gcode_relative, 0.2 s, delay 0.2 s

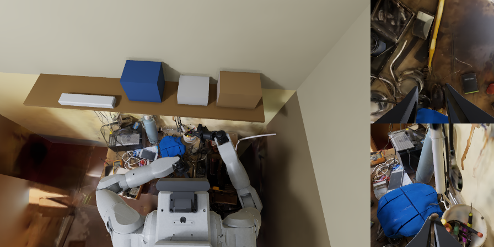R 567 -50 314, 31 83 -46, 93 -36 -1, 4. L 338 17 146, -10 -15 -98, -52 85 -7, 31. Camera 56 -22 1477, 45 2 -89, 1 -100 -2

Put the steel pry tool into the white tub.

T1 G91 G1 X13.6 Y-0.4 Z-2.2 A-0.6 B0.7 C-0.5 S0.0
T2 G91 G1 X-2.4 Y-2.3 Z-33.1 A1.5 B-0.7 C-1.7 S31.2
